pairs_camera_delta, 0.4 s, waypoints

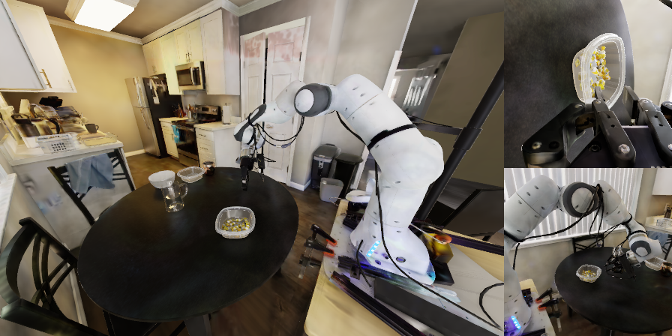R -40 101 822, -8 88 -47, -12 -48 -87, 30. Camera 573, 1 -91 -41

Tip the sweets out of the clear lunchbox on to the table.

position x=-21 y=+52 z=+19 rotation rx=-9.3 ry=-3.6 rz=+2.7 grip=-1
